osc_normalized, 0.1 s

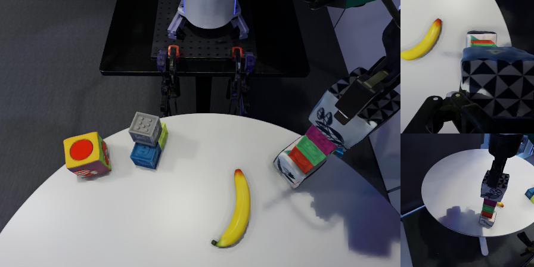R 460 212 292, 1 0 -100, -59 81 -1, 69. Camera 673 -19 615, -45 -1 -89, -2 100 0

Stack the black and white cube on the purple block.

[-0.002, 0.000, -0.001, 0.000, 0.000, 0.000, 0.35]
